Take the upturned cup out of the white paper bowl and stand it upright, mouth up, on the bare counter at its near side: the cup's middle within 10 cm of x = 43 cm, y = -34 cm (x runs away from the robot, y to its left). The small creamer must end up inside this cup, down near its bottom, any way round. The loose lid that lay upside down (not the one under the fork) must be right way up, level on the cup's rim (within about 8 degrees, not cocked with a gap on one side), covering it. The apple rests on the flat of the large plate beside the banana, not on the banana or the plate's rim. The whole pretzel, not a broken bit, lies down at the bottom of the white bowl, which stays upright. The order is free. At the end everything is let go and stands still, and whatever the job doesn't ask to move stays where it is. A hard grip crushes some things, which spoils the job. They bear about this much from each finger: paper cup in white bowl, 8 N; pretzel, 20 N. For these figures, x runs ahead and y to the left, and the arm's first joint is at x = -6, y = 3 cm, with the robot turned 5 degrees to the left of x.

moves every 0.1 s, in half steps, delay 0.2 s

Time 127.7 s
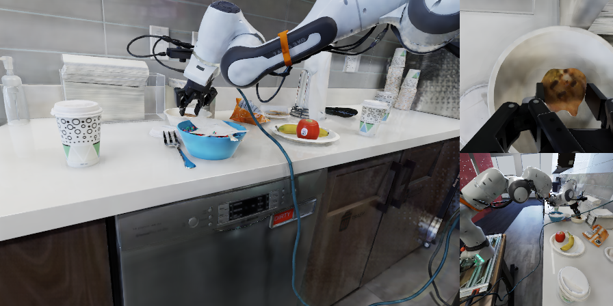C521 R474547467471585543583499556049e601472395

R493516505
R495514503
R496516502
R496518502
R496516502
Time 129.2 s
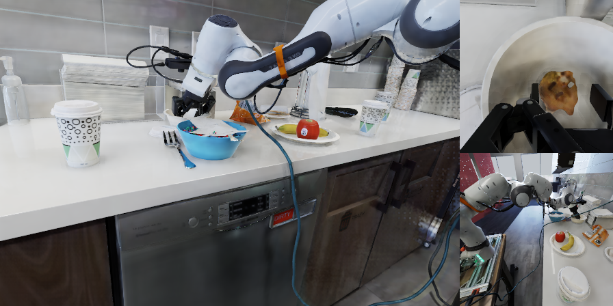C521 R472554467470585544583500556058e600477395

R500466500
R500430500
R507396495
R516376487
R536364467495500493531
R555362449493498492531
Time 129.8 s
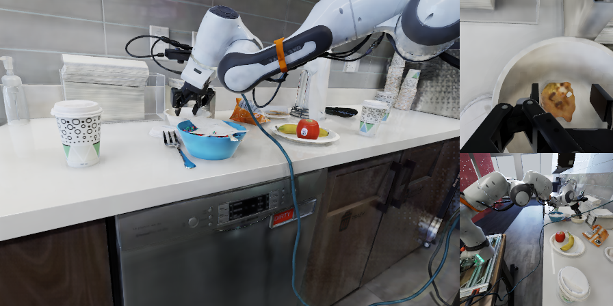C521 R470545469468583546583501556058e601474395

R558406449492498488529
R556450458492498488520
R550490466490498487511
R542512472490498490500
R536514477490500490500
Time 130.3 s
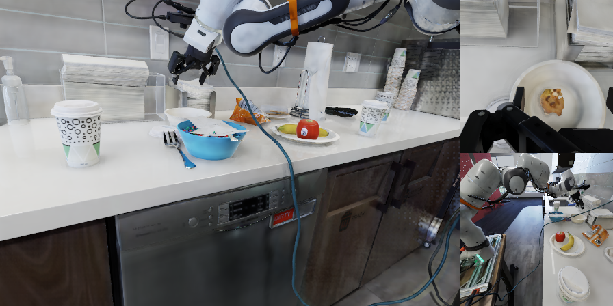C521 R472523466467582547583501556089e605461393

R530508478491500493500
R526502480492498494500
R522504482495498493500
R516510487498498493500
R509512492
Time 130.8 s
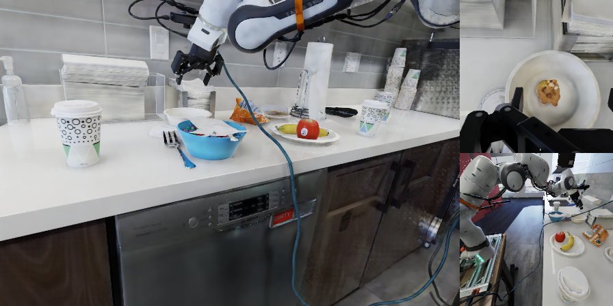C521 R475524464469584545583502555089e606457393

R501510496
R496506502
R495502503
R493498505
R493498505
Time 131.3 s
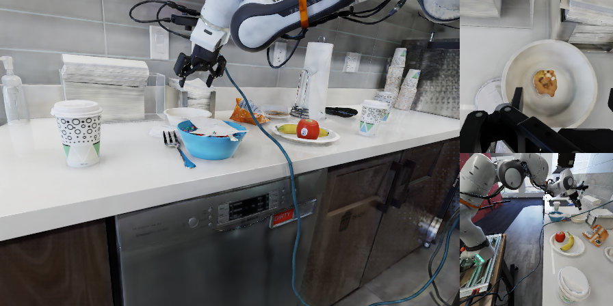C521 R478525462471585544583500556089e607455393

R493498505
R493498505
R493498505
R493500505
R495502503
R496504502
R496506502
R496504502
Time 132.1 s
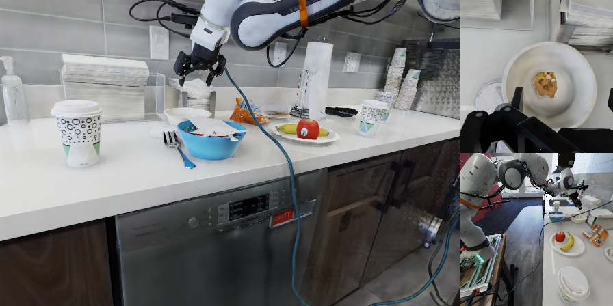C521 R477524463470585544583500556089e607455393

R497502500
hold
hold
hold
hold
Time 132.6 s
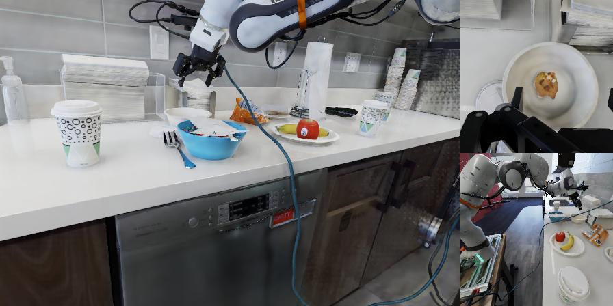C521 R477525463470585544583500556089e607456393

hold
hold
hold
hold
hold
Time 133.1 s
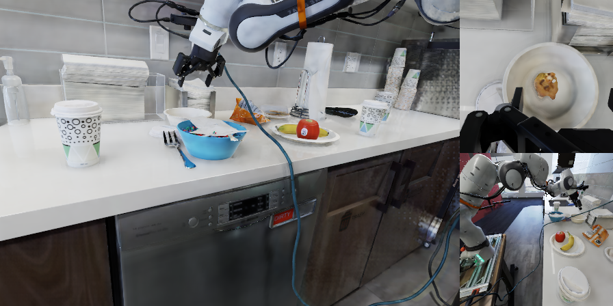C521 R477525463470585544583500556089e607456393

hold
hold
hold
hold
hold
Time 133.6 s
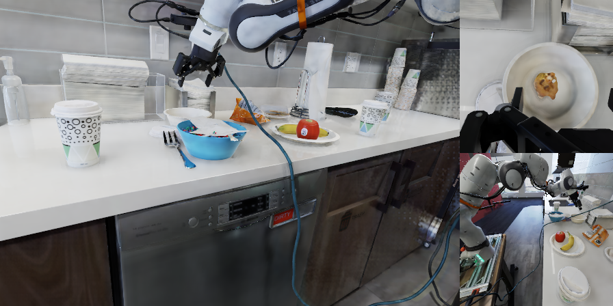C521 R477525463470585544583500556089e607456393

hold
hold
hold
hold
hold
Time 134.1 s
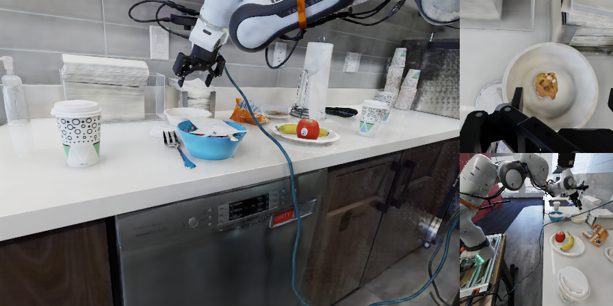C521 R477525463470585544583500556089e607456393

done
